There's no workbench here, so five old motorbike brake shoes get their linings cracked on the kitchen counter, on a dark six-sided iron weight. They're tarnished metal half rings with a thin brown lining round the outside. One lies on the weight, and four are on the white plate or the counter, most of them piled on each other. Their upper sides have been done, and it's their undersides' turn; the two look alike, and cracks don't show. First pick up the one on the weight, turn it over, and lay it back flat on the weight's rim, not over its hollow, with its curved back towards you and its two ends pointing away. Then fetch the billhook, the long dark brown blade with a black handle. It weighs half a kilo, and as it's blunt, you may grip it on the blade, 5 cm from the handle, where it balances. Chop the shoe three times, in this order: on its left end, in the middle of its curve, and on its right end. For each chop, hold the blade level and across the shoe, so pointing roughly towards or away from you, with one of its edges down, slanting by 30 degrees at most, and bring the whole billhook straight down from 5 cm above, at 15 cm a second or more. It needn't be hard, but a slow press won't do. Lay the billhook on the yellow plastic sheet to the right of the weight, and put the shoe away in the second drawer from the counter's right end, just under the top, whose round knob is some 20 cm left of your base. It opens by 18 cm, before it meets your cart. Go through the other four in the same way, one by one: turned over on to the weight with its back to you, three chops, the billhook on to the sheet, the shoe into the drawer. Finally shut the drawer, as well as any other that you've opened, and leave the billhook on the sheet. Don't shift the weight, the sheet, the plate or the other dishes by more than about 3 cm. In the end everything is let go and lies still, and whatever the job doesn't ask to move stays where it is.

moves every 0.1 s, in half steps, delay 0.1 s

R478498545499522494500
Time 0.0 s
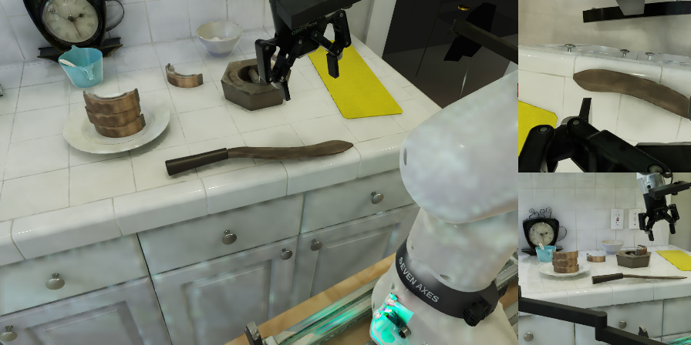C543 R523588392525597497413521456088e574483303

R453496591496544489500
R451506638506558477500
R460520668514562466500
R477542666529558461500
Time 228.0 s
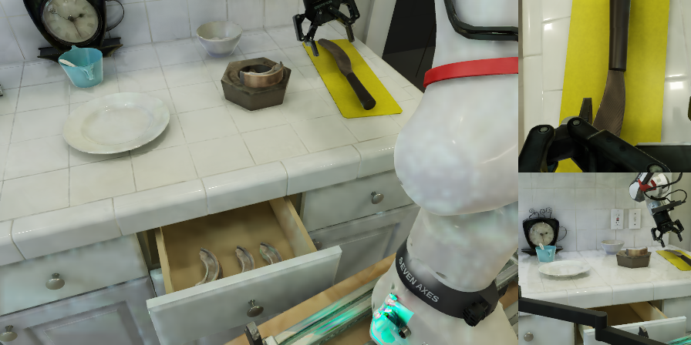C543 R549610473535587466407528477088e545506386

R544540526559538525500
R533566510545528520500
R513574496528518513500
R499572494515510509500
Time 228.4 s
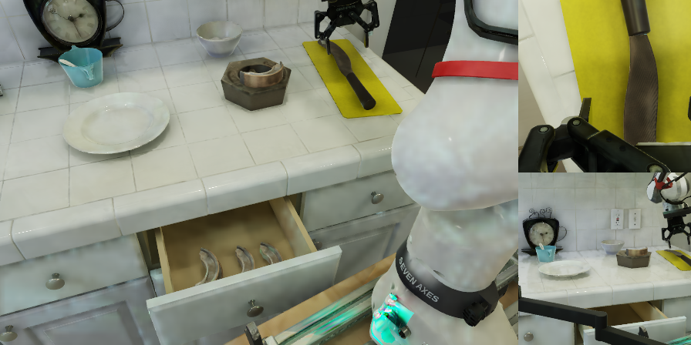C543 R558616479521597487402521501088e552498380

R495550495509506506500
R493534505507504505500
R494522509506504503500
R494516511504502503500
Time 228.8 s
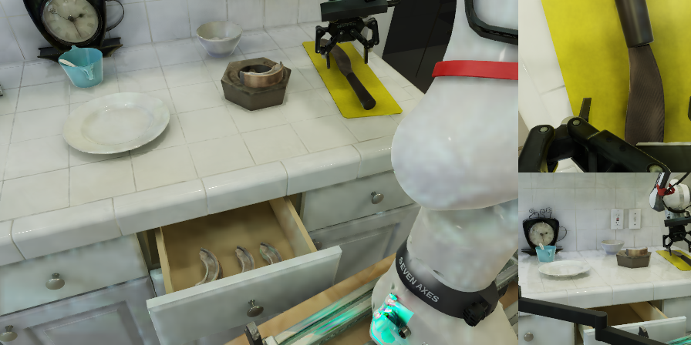C543 R558623477519598490402519504088e552498379

R496512513
R496510513
R496510513
R496510513
R498510512
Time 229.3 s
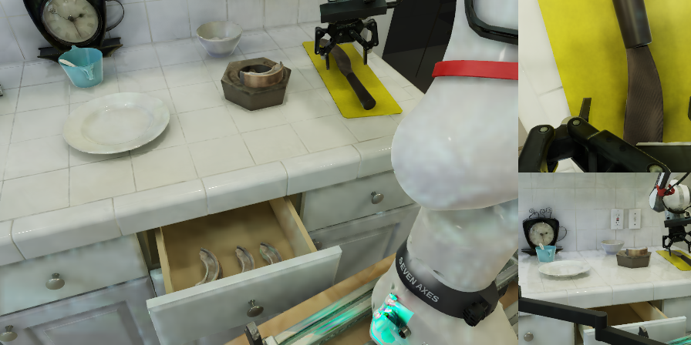C543 R557623477518598490402519505088e552498380

R498508510
R501504508
R503500507
R503496505
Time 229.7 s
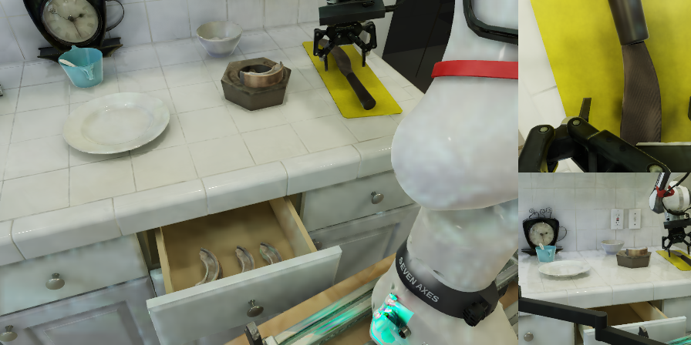C543 R557625478517598491402518505088e552499380

R503496505
R501496504
hold
hold
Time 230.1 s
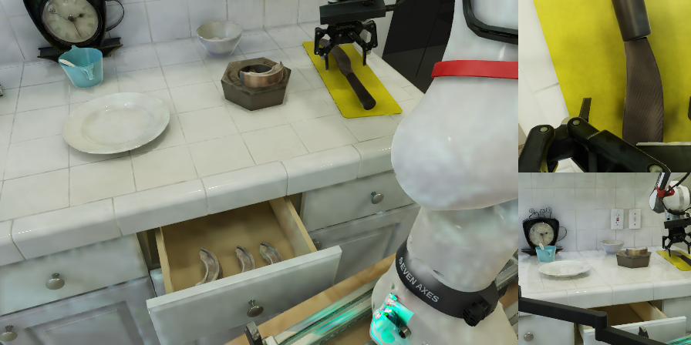C543 R557624478517598492402518506088e552499380

hold
hold
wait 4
R501500496500500502460
R500500498500500502460
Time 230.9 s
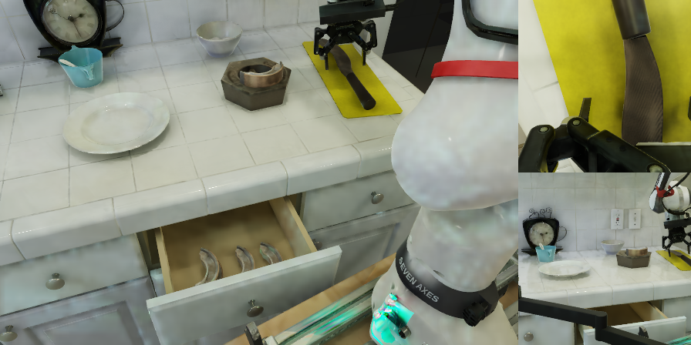C543 R557625479517598492402518506086e551499381

R500500498500500500460
R500500498500500500460
R500500498500500500460
R500500498500500500460
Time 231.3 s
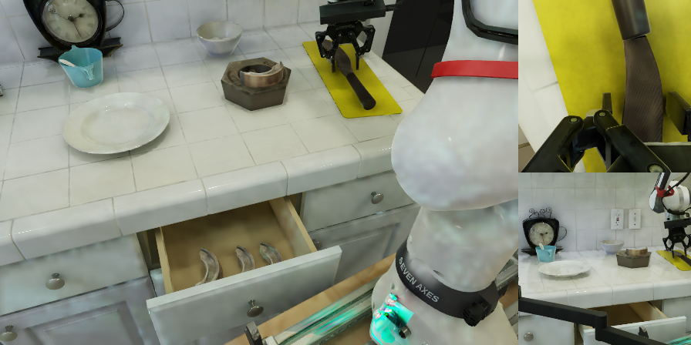C543 R557625479517598492402518506050e551499381

R500500498500500500460
R500500498500500500464
R500500498500500500463
R500500498500500500463
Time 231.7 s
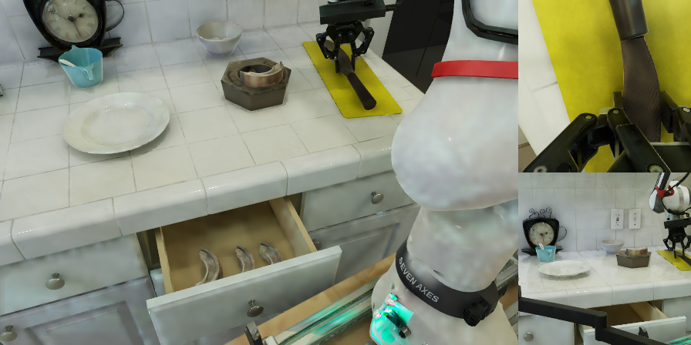C543 R557625479517598492402518506036e552499380

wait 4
R501466496
R499434494500500502490
R494418452498500522490
R488404417499500542490
R484410371498500567490
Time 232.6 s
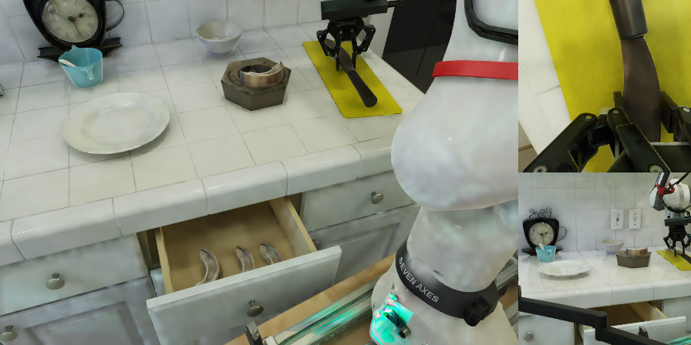C543 R556621476513599490401513506036e553497378

R485420335498500579490
R482428316498496583490
R477430311496492582490
R460418322490490579490
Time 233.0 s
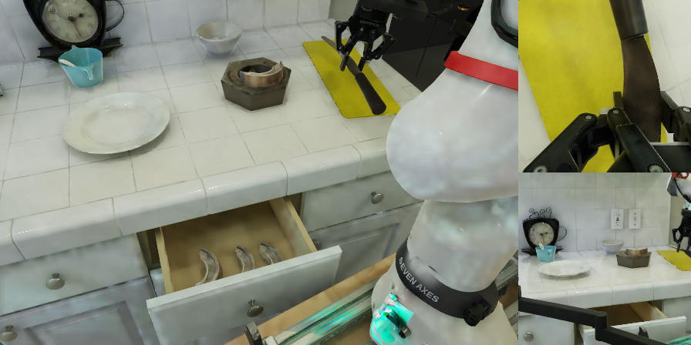C543 R555614456475595484403475506036e562487365

R447406338484490576490
R421390372480496570490
R402382399476504565490
R380380422477508563490
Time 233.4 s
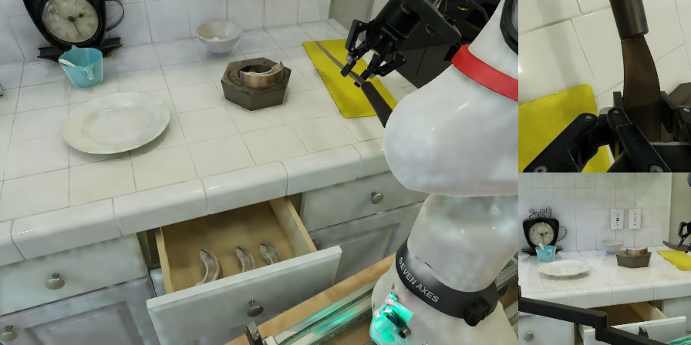C543 R549605433445579473417444506036e567483354

R370384432479510563490
R363390437483512564490
R359396438484514566490
R354400440486514567490
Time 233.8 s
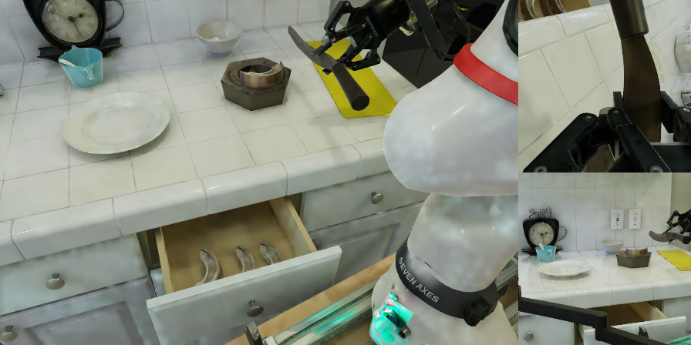C543 R527589421419549466444420519036e567482351

R352404439488514567490
R377446448490512557490
R402486456492512547490
R444502474495508530490
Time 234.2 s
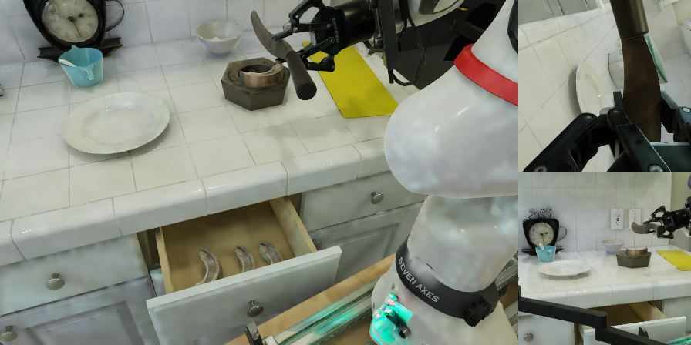C543 R508580414408521468470408526036e566482351

R473502491495506517490
R493492503496506509490
R498478510497504508490
R499474508499504506490
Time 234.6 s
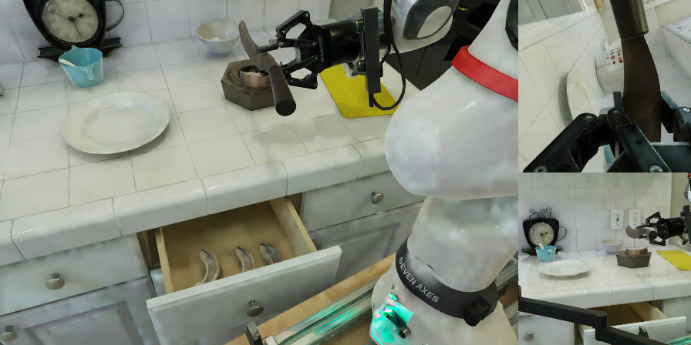C543 R501584410405511470480406528036e565483355

R499474508499504506490
R501478506
R503482505
R504486503
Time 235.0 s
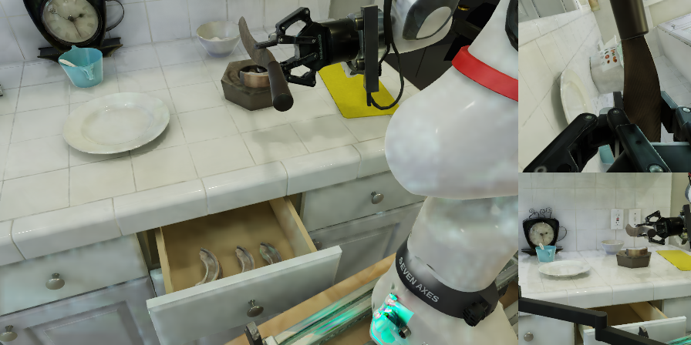C543 R500582411405508471483406529036e565483355

R502490500
R502494500
hold
hold
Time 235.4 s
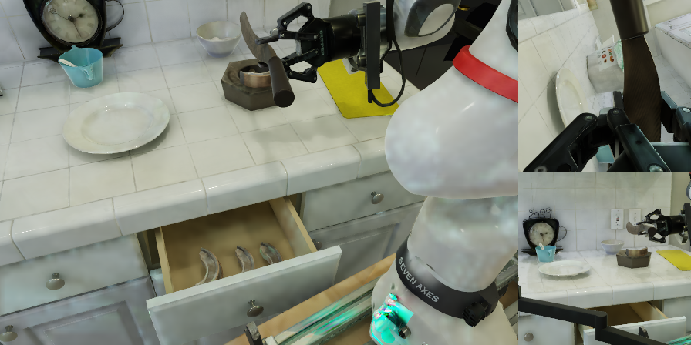C543 R501580411404508472484405528036e565483354

hold
R500504498
R500504498
R498558498
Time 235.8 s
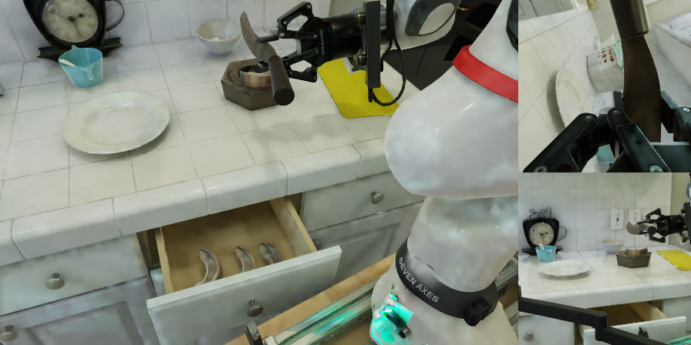C543 R501580411404508472483406529036e565483354

R499614496
R498664498
R498698502
R495592505
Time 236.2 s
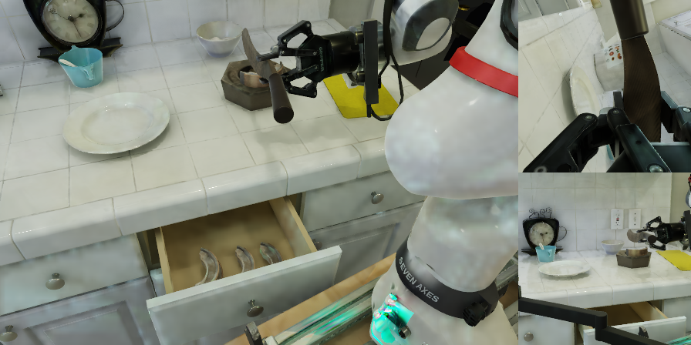C543 R501591410404509473483406530036e564485360

R494474511
R522392522501492496490
R550344525501488494490
R568380518503486494490
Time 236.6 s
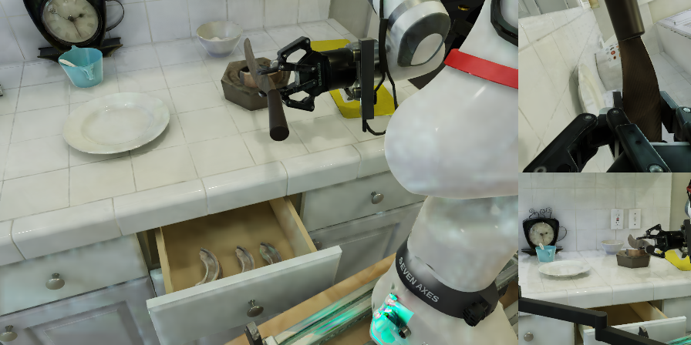C543 R502591411404506472485406531037e564488366

R577440512503488494490
R552554503503490496490
R527644497498492498490
R507696495498492500490
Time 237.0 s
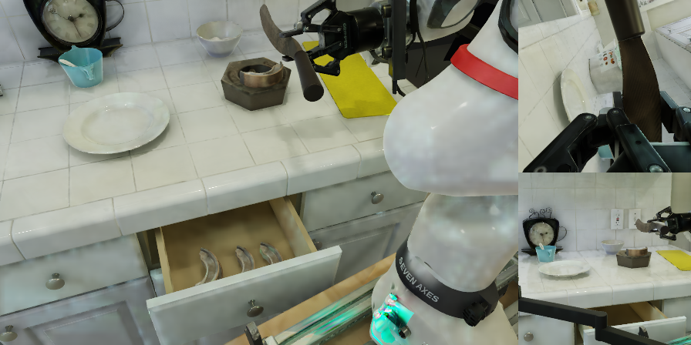C543 R512580413405508469482406529037e567485358

R500720498500490500490
R497596504502490500490
R496460509504492503490
R517382531501492494462
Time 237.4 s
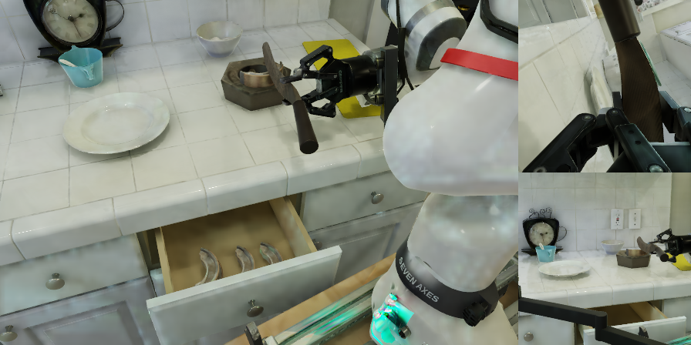C543 R512599411406505467484406530038e566492373

R535336543503488492462
R548378539505486495463
R555442534503486494463
R539496519501488494463
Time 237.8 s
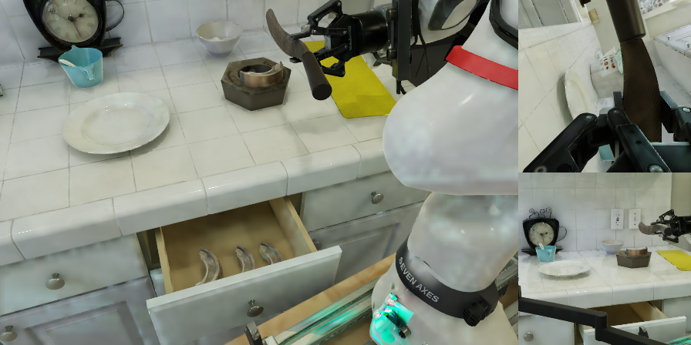C543 R516579418407507464482406528036e568487364

R521526508498490498490
R506530501498492500490
R502526500498492500490
R502520502500492500490
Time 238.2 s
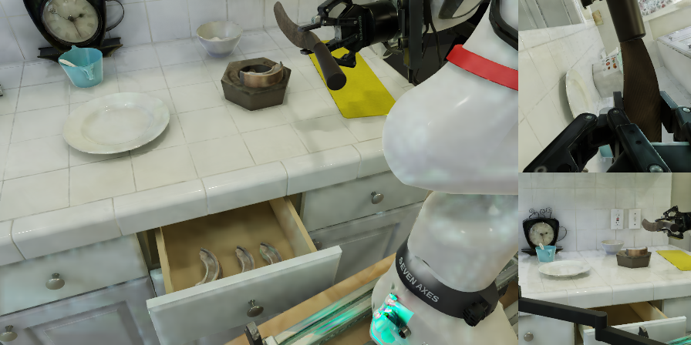C543 R520578419407508463480406528036e569487364

R502516502502492500490
R499514504502492500490
R498512502502494500490
R498508500
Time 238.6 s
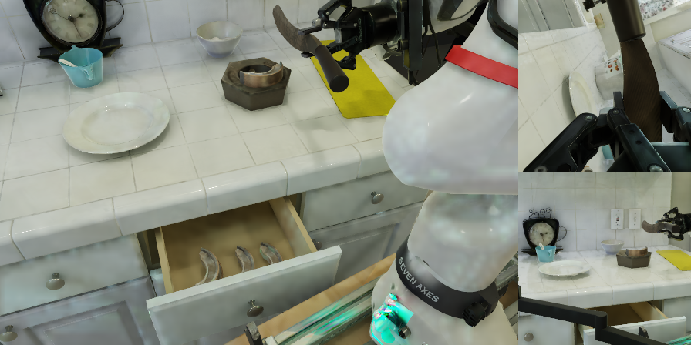C543 R520580419408508461479406528036e569488366

R498504500
hold
hold
R500496498
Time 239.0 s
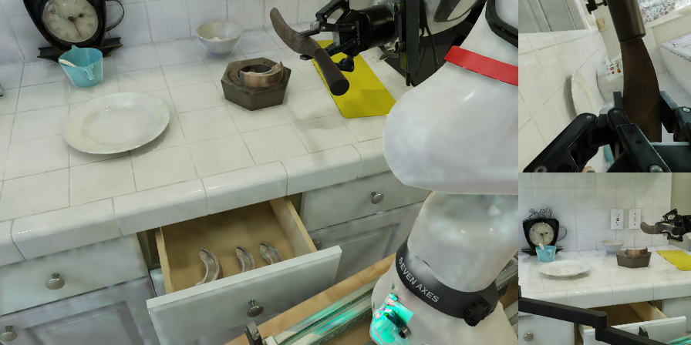C543 R520581420409508460479406528036e568489368

R500496498
R502550498
R506604499
R504656501
R504690503
R501580504
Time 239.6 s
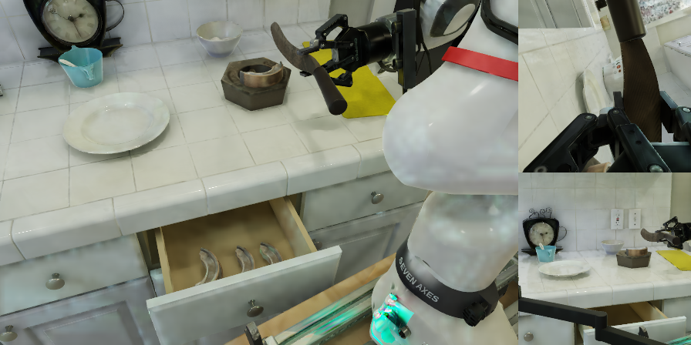C543 R521589419409509460479406527036e568492372

R501456508
R493390517489506482463
R485356516481508470463
R478388510473510448463
